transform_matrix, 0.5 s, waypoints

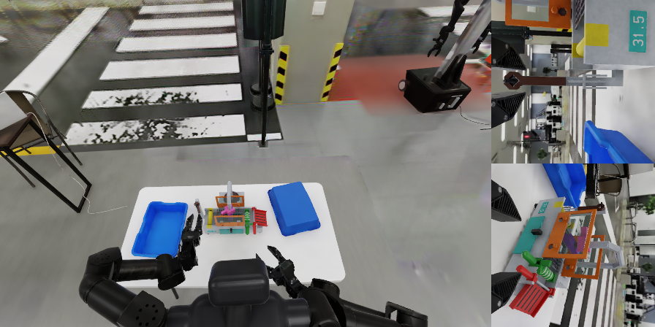R 297 -109 209, 81 50 -32, 52 -85 1, 59. L 493 215 203, 96 -2 -27, 2 100 0, 26. Camera -77 -35 1304, 64 -1 -77, -5 -100 -2
right matrix: 0.266 0.525 0.808 0.297 0.172 -0.851 0.496 -0.109 0.948 0.007 -0.317 0.209; gripper: 0.059
left matrix: -0.271 0.025 0.962 0.493 0.003 1.000 -0.025 0.215 -0.963 -0.004 -0.271 0.203; gripper: 0.026

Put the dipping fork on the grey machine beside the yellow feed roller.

right matrix: 0.267 0.525 0.808 0.297 0.172 -0.851 0.496 -0.109 0.948 0.007 -0.318 0.209
left matrix: -0.274 0.023 0.961 0.435 0.005 1.000 -0.022 0.214 -0.962 -0.001 -0.274 0.239; gripper: 0.032
